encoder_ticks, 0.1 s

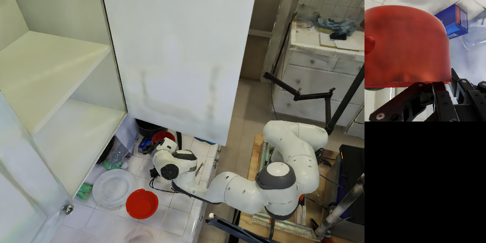R joints -85 -77 106 -124 25 157 77, 629 90 146, 54 -67 -51, 79 62 1, 9. Camera 229 827 1214, 21 -64 -74, -95 -31 0
1080,1175,3250,633,2334,3831,2927,9

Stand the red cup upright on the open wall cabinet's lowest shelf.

1103,1197,3228,626,2316,3809,2919,0
